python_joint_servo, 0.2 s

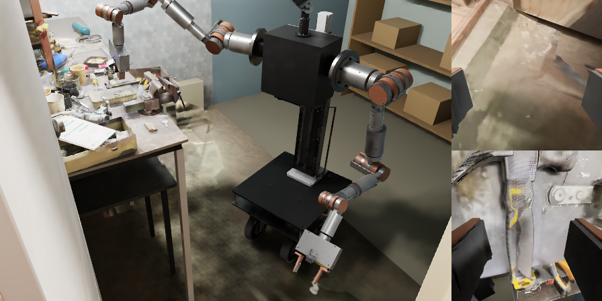R joints -111 -42 114 -79 117 102 36, 598 -625 74, -7 -27 -96, -31 -91 28, 47. L joints -80 -90 92 -100 14 45 -21, 657 459 -385, 73 1 -68, 1 -100 0, 72. Torso joints 438. Base. Head -40 35. Camera 1559 867 788, -62 -55 -56, -66 75 0
right.servo_j([-1.930, -0.740, 1.983, -1.387, 2.039, 1.786, 0.635])
right.gripper.move(0.047)
left.servo_j([-1.404, -1.578, 1.598, -1.747, 0.242, 0.780, -0.360])
left.gripper.move(0.072)
torso.move(0.438)
base.move(0.000, 0.000, 0.000)
head.move(-0.700, 0.620)

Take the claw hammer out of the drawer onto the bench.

right.servo_j([-1.771, -0.662, 1.968, -1.433, 2.048, 1.804, 0.634])
right.gripper.move(0.046)
head.move(-0.699, 0.617)
